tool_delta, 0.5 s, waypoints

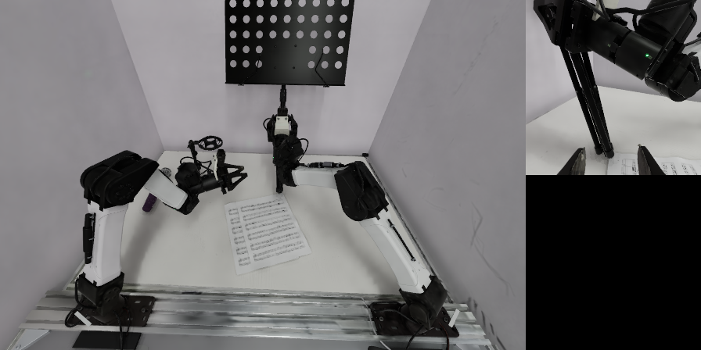R 79 356 745, 7 -41 91, -99 5 10, 63. L -69 489 580, 93 -11 35, 35 -5 -94, 42. Camera 665, 1 65 76, 100 -1 0

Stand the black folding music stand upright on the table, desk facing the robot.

R481503496495476508488 L507459571517528499499
